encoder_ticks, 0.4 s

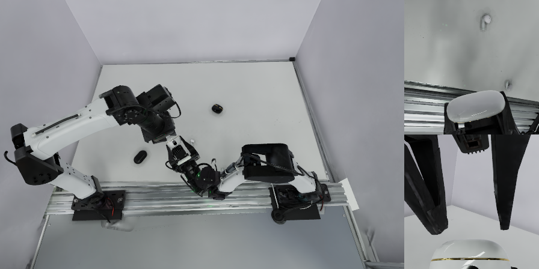R joints 88 129 61 87 56 -25, 156 86 187, 85 50 17, 48 -86 17, 54. L joints -61 89 91 -73 1 -82, 163 101 240, 14 -29 -95, 31 -90 32, 36. Camera -197 -12 876, 49 0 -87, -3 -100 -2
3051,3521,2737,3041,2687,1758,54,1355,3064,3085,1221,2062,1118,36

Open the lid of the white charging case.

3051,3521,2737,3041,2687,1758,44,1353,3059,3085,1220,2060,1116,31
